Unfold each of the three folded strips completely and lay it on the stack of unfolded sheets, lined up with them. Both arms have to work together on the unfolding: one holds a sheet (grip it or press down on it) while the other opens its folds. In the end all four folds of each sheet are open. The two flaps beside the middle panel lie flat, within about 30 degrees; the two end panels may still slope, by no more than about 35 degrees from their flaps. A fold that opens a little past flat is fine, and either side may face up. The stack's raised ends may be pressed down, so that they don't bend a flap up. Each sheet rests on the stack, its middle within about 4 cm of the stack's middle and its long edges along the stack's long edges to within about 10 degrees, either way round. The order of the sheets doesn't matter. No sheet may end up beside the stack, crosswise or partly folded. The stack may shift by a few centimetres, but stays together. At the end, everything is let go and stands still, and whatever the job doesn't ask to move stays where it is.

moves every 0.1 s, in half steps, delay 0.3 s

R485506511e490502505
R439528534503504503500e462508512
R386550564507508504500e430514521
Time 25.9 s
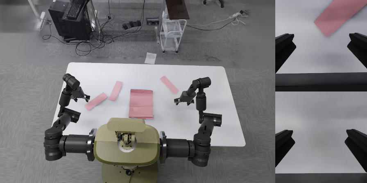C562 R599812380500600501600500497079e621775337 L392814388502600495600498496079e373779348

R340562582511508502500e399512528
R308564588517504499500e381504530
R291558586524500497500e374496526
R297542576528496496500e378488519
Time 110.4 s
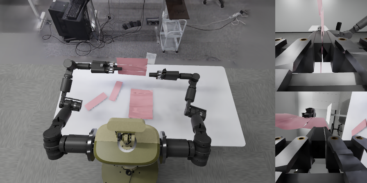C562 R529758418400500505500599510000e597771348 L477741421600501495495499400001e379764360

R500506497 L500506497
R500504497503500500500 L500506497
R500502497 L500504497
R498504496 L499504499
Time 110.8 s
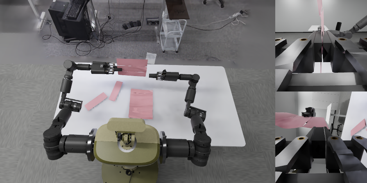C562 R529759417400500505501599512000e597772347 L477742420600500495495499400001e378765360

R498504496503500500500 L499504499
R501504496 L500504497
R501504496 L500504497
R500504497503500500500 L500506500
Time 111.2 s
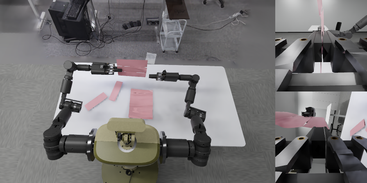C562 R529760416400500505501599514000e597773347 L477743419600501495495499400001e378766359

R500502497 L500506500
R500504497 L500504497
R500504497503498500500 L500504497
R500504497 L500504497
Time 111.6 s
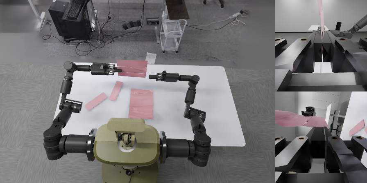C562 R529760416400500505501599515000e597774346 L477744419600501495495499400001e378767358

hold
hold
hold
hold
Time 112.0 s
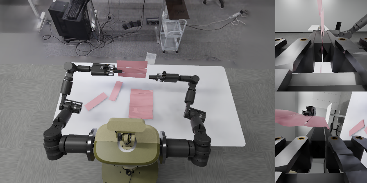C562 R529761415400500504501599516000e597774346 L477745418600500495495499400001e378767358

R500500500528500499500
R500500500555502499500
R500500500561502498500
R500500500562500497500
R494508503546502509500
R486518506528502520500
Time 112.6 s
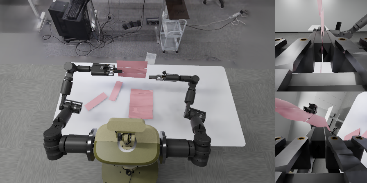C562 R529761415400500504502588548000e597775346 L477745418600501495495499400001e378767358

R489514506514502515500
R489512503514502515500
R488514505521502519500
R488514505512502516500
